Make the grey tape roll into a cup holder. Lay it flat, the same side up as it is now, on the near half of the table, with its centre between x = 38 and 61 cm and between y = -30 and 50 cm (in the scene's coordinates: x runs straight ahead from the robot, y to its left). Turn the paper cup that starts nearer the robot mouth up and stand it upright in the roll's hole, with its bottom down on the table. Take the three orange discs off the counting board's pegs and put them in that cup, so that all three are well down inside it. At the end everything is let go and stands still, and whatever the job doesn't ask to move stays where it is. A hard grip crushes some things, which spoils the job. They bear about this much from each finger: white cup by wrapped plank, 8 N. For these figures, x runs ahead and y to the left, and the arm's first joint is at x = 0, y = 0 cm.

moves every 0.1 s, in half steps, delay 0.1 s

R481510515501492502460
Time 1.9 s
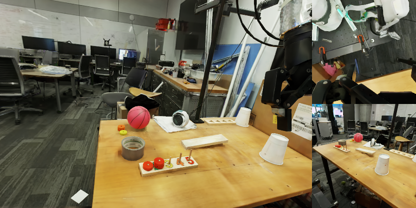C518 R569526307509594468400509498082e633455233

R463522528502482503460
R442532544504472507462
R430538554504466507471
R428536558505466504480
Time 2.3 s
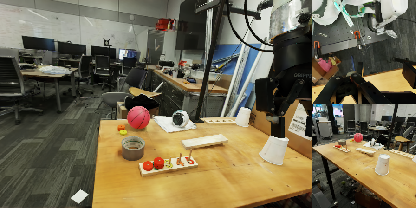C518 R563530310508595471401505489051e631454237

R425534562505464504489
R423532565505462504500
R425530564506464506500
R423530565506464506500
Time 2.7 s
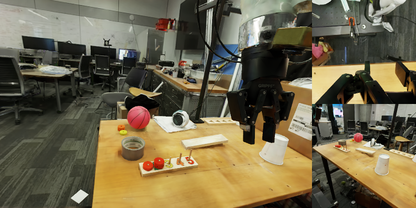C518 R553537318510596475404503472040e626452247

R420530565504462507500
R422528564504462507500
R420530565504462507500
R419532566506462506500
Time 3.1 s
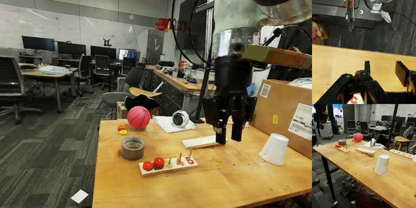C518 R543542326510597479410500456040e621452258

R419530563506464506500
R418532564504464507500
R416532565504464507500
R418530564504464507500
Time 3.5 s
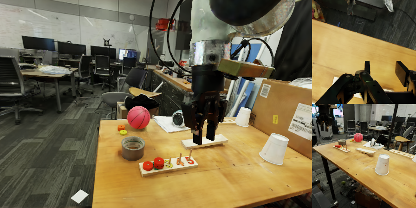C518 R532548333510598484419499441040e615453269

R418532564504464507500
R416532565505464508500
R418532564505464508500
R416532565505464508500
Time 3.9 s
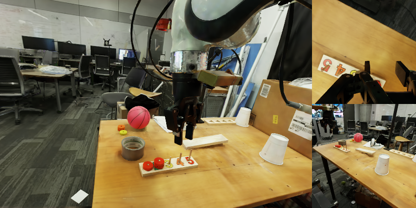C518 R522554341509599488430498428040e610457280

R414534566505462508500
R415532564505464508500
R413534565505464508500
R411534566505464508500
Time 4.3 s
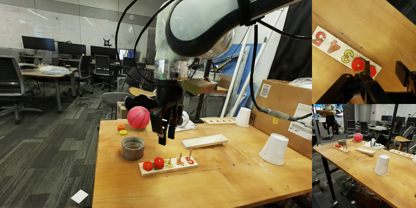C518 R512560349507599492444497417040e604462289

R413532565505464508500
R411534566505464508500
R413534567505464508500
R417532563505466508500
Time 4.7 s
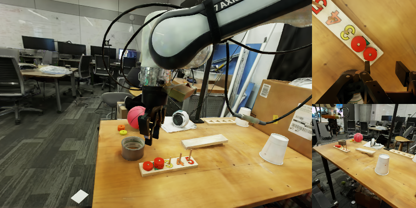C518 R502566357505600495459498409040e598469297

R433522552504474507500
R442516546504478507500
R447512543505480504500
R451508538505482504500
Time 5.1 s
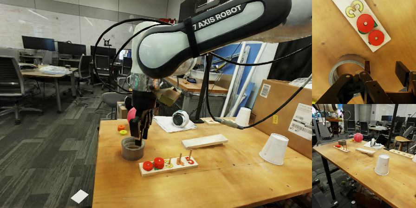C518 R494570362503600497470498405040e593475303

R456508535505484504500
R463506531505486504500
R467504530504488502500
R471502528504490502500
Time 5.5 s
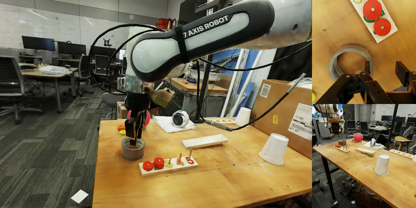C518 R490572365502600498476499403040e590479305

R471502525504490502500
R473502524504490502500
R475502523504490502500
R480500520504492502500
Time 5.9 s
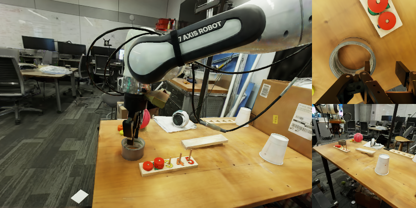C518 R487574367500600499480499402040e588482307

R485498517503494501500
R488494515
R490494514
R490492514
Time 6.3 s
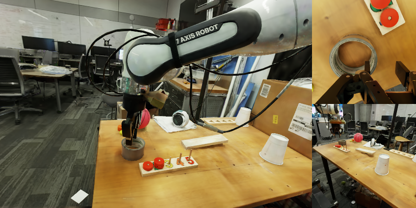C518 R486574367500600499481499402040e588483307

R491492513
R493494511
R497498507
hold
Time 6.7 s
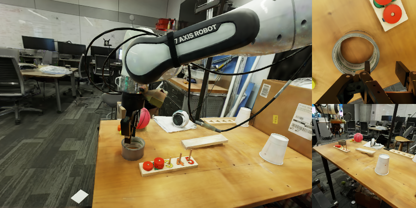C518 R485573369499600500482500402040e587484308

R504500500
R504500500
R504498500
R504498500
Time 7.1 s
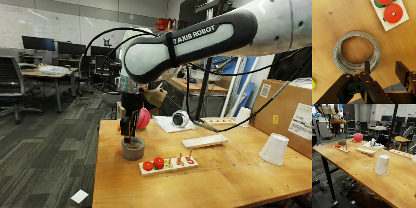C518 R485573369500600500482500402040e587484308

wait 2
R502512499
R502526499
R501542497
R501552497
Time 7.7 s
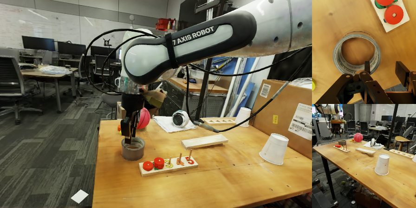C518 R486575369501600499482500402040e586485308

R497554499
R496540500
R496534500
R494528499503502505500
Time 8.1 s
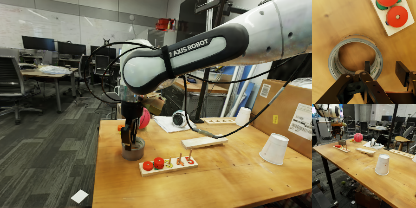C518 R486582369502600498483499401040e585487309

R494526499503502505500
R496526498503502505500
R496526498503502505500
R497528499503502505500
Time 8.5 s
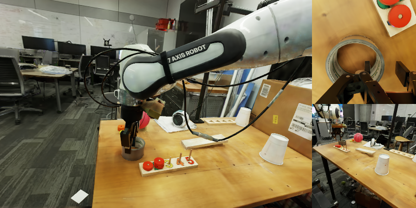C518 R486584369502600498483499401040e585488310

R497526499503502505500
R496520498503502505500
R496514498503502505500
R496508498503502505500
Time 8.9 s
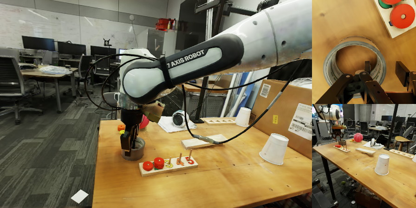C518 R486587369502600498483499401040e584489310

R496506498503502505500
R499504498
hold
R504498500
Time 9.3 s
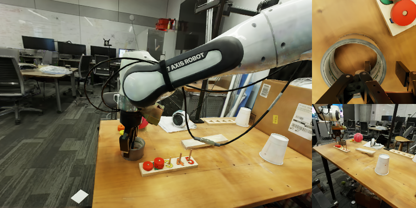C518 R485588369500600499483499401040e585489310

R506494498
R507492500
R504494500
R503496501
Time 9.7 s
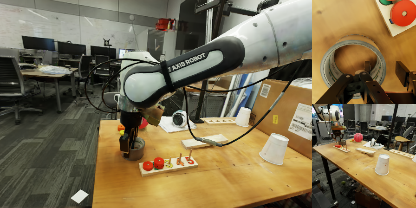C518 R485588369500600500482500402040e585488310

hold
hold
hold
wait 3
R497502499500500500460
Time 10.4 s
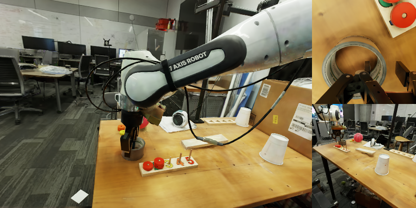C518 R486587369500600500482500402040e585488310

R497502499500500500460
R497502499500500500463
R497502499500500500473
R497502499500500500482
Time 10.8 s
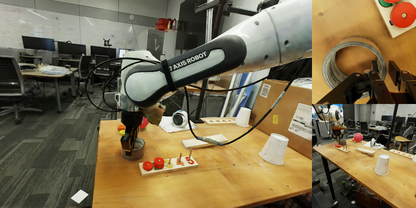C518 R486587369500600500482500402010e585488310

R497502499500500500490
R499502498500500500492
R499502498500500500492
R499502498500500500492
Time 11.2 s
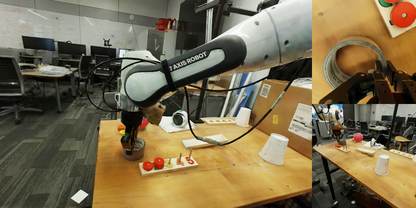C518 R485587369500600500482500402008e585487310

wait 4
R497484499
R497468499
R500440500
R502414503
R506394506
R509384504
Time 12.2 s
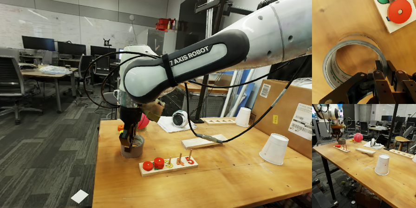C518 R484581369499600502483502402008e586485308

R537394498
R561406492
R588436489494500499492
R609460485493498497492
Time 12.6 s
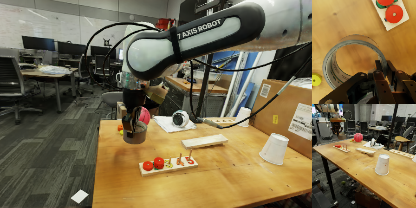C518 R490567370499600502481502402008e591479305

R620478480493496497492
R596486479494496499492
R593488479
R593486479
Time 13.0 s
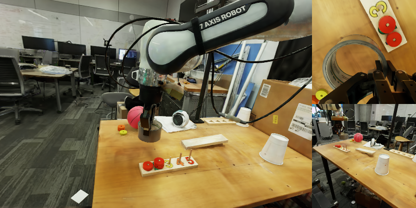C518 R502567369501600500481501402008e598472302

R602486478
R585482481
R588482482
R593482482
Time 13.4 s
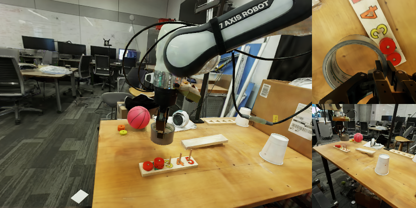C518 R514567368502600500481500402008e604466297

R600482482
R583482485
R586482486
R587482485
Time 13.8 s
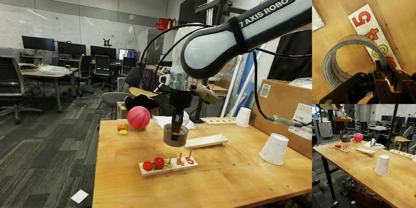C518 R526567367502600499481500402008e610461291

R597482486502498506492
R580482487503498505492
R585480489
R590480488
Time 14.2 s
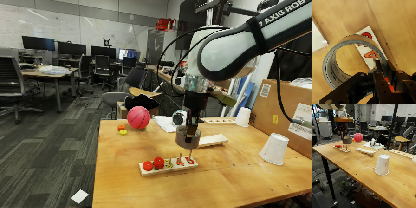C518 R538567366502600499481500402008e614457285

R597480488
R580480492
R583480492502498506492
R585480491502498506492
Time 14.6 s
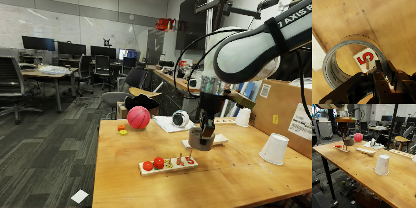C518 R550567364502600499481500402008e617455277

R593482490502498506492
R576480492503498505492
R576490492503498505492
R577498491503496505492
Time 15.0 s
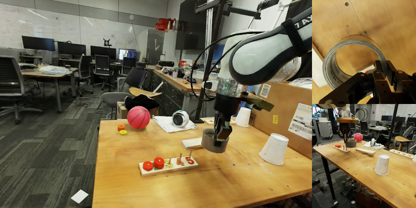C518 R563567364503600499481500402008e620453272

R564500493502496506492
R543512497503498508492
R521520499503498508492
R506530501503498508492
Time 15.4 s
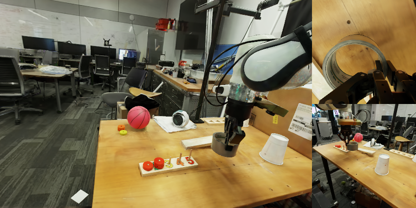C518 R571571363503600499481500402008e621452269

R501534502502498506492
R499540506502498506492
R495542508502498506492
R495540510
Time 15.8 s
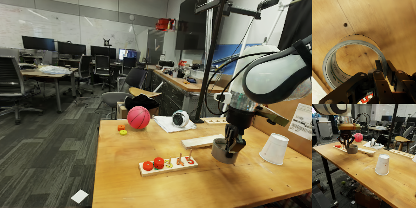C518 R571578361502600500481500402008e621453271

R496536512
R497528514
R500516514
R500510514
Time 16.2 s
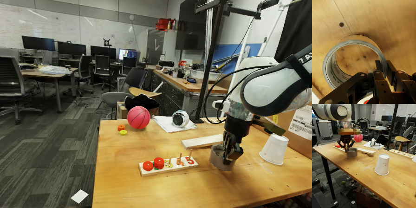C518 R571584361500600499482499402008e620453274

R500508514
R500510514
R501512513
R501512513
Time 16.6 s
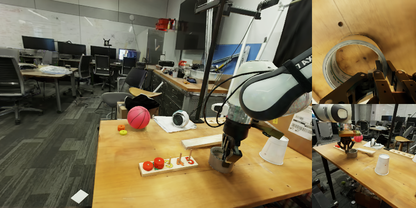C518 R571586361500600499482499402008e620454276

R502508515
R502502515
R502498515
R501498513
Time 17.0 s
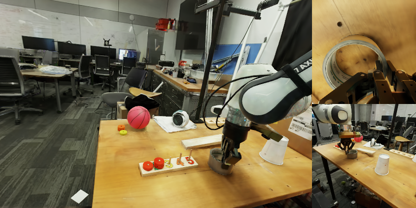C518 R570587361500600499483500402008e620454277

R501498513
R503498512
R502498511
R503498508
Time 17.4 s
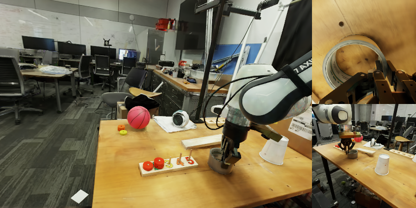C518 R571588362500600500482500402008e620454278

R499498506
R498498504
R498498504
R498498504
R497498502
hold
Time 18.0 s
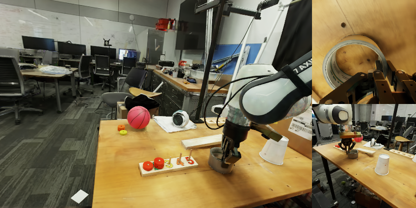C518 R571587363500600501482501402008e620454278

hold
hold
hold
hold
R501498497499498498522
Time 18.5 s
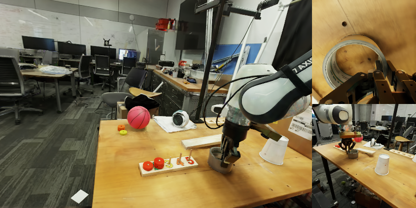C518 R571587363499600501482501402008e620454278

R501498497499498498522
R501500497499500498521
R500500496497500499512
R501500494
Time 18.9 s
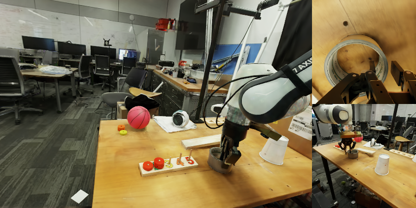C518 R571587363500600501482501402031e620454278

R501500494
R500500496
hold
hold
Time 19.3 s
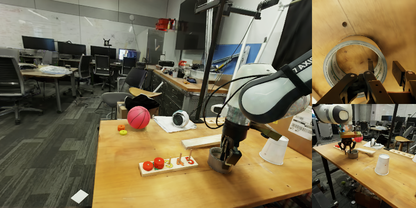C518 R571587363500600500482500402031e620454278

hold
hold
hold
R499474498503494493500
R500446500506490487500
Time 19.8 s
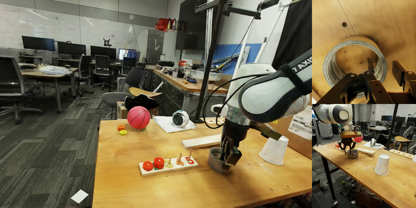C518 R571587363501600500483500402031e620454277

R512420504512482474540
R526404507515478464540
R548424512519474459540
R567452516520474457540
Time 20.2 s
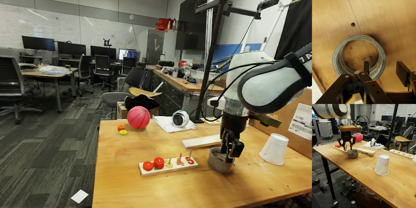C518 R574575365518598507497507400055e620453274

R579478521520474457531
R585494522518474458523
R586500519518474458514
R587504518518472458506
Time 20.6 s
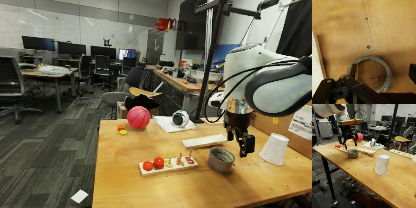C518 R584573369535592518512514402082e620453271

R586504516518472458500
R583506516516472459500
R583506516516472459500
R581506515516472459500
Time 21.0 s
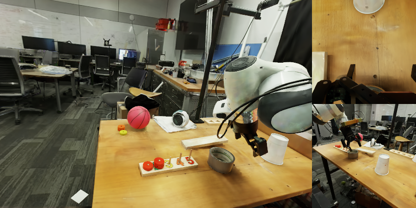C518 R597573373551580531530517406082e620453272

R581506515518472460500
R580508513518470460500
R579510512515470460500
R577512510515470460500
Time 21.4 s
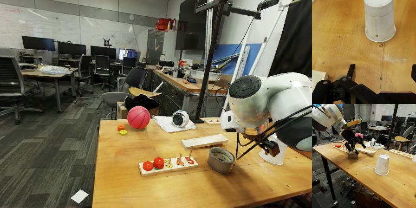C518 R610572378562563546548516414082e620453273

R575512509515470460500
R575514509513470461500
R550516501510478475500
R547516499508480479500
